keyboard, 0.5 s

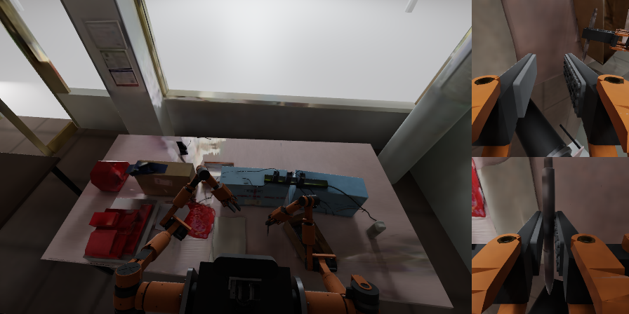R 188 1213 535, -42 91 5, 89 42 -17, 9. L -4 1109 574, 55 79 -28, 81 -59 -4, 26. Camera 1419, 0 75 66, 100 1 0

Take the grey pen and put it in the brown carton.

R> d126 r6 s49 k3 e8 l10 x9 L> a2 r2 z2
